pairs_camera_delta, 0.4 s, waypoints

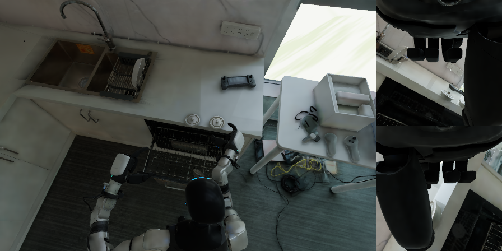R 178 27 1030, -36 -40 84, -79 61 -5, 95, tips -7 -54 199, -6 -169 207, 2 -81 117, 27 -85 123, 49 -87 125. L -181 160 878, 84 -20 50, 15 98 15, 105, tips -30 -38 209, -28 -161 211, -24 -74 121, -47 -80 116, -69 -87 113. Camera 996, -1 -43 -90

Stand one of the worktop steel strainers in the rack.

R: position x=+5 y=-13 z=+7 rotation rx=-1.1 ry=-2.9 rz=+10.6 grip=+9 thumb thumb_x=+0 thumb_y=+0 thumb_z=+0 index index_x=+0 index_y=+0 index_z=+0 | L: position x=+0 y=+0 z=+0
